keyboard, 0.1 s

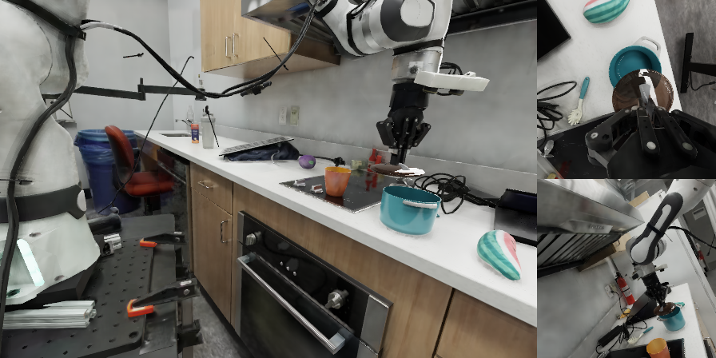R 303 88 544, 0 100 -1, -96 0 -28, 12. Camera 233, 1 26 96, 100 -5 0

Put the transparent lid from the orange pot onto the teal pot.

> d3 f5 s6 x12
